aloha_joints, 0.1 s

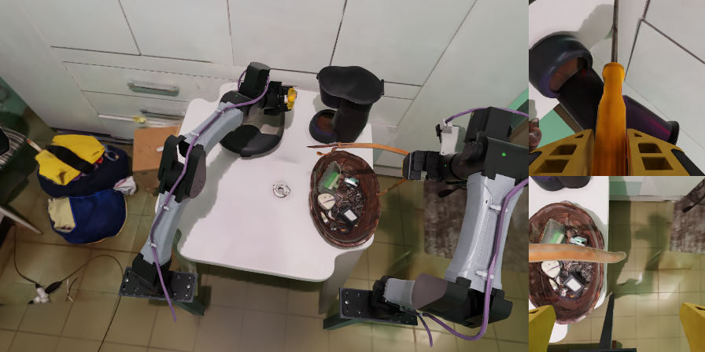R joints -14 78 98 -84 -6 -12, 273 -361 311, 44 0 -90, -1 -100 0, 93. L joints -24 138 124 -18 24 -110, 575 -22 195, 55 -69 -47, 68 3 74, 20. Camera -138 8 965, 48 3 -88, 9 -100 1
[-0.423, 2.405, 2.171, -0.310, 0.415, -1.916, 0.22, -0.240, 1.359, 1.702, -1.471, -0.101, -0.210, 1.00]

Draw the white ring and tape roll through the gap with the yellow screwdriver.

[-0.399, 2.530, 2.357, -0.371, 0.424, -1.909, 0.00, -0.240, 1.359, 1.702, -1.471, -0.101, -0.210, 1.00]
